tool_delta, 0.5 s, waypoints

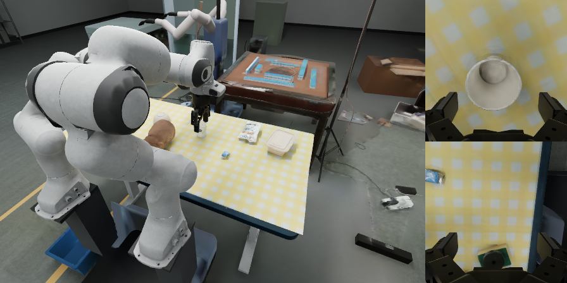R -47 533 789, -4 100 -4, -37 -5 -93, 85. L -65 699 1111, 2 100 -1, 61 -2 -80, 85. Camera 825, 0 62 79, 100 0 0

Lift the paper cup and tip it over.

L502498504502499499500
